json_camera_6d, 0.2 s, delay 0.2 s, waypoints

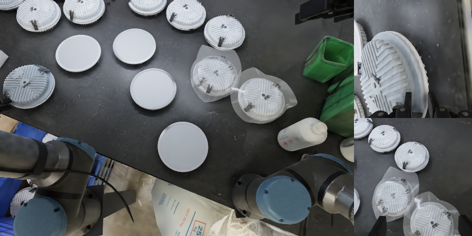R 303 -217 426, -11 -19 98, 99 -9 9, 87. L -645 -52 740, 33 -35 88, -38 80 46, 24. Camera 757, 4 -32 -95
{"right": {"position": [0.303, -0.217, 0.426], "rotation": [-0.075, -0.978, -0.195, 0.992, -0.094, 0.090], "gripper": 0.087}, "left": {"position": [-0.645, -0.052, 0.740], "rotation": [0.864, 0.485, -0.138, -0.377, 0.803, 0.462], "gripper": 0.024}}

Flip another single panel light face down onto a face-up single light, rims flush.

{"right": {"position": [0.303, -0.217, 0.426], "rotation": [-0.075, -0.978, -0.195, 0.992, -0.094, 0.090], "gripper": 0.088}, "left": {"position": [-0.645, -0.054, 0.709], "rotation": [0.864, 0.484, -0.138, -0.376, 0.803, 0.462], "gripper": 0.024}}
